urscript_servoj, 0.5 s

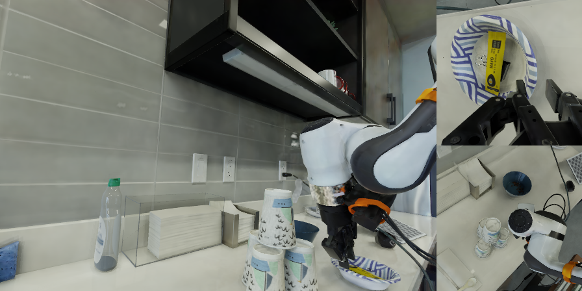R joints -1 -7 2 -146 -36 131 32, 425 -76 71, -4 -43 -90, 7 90 -44, 30. Camera 232 524 283, 76 -65 8, -65 -76 6
servoj([-0.0186, -0.1227, 0.0356, -2.5506, -0.6215, 2.2912, 0.5652])
rq_move(167)

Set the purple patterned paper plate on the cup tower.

servoj([-0.0478, -0.1117, 0.0496, -2.5677, -0.6525, 2.3200, 0.5828])
rq_move(168)
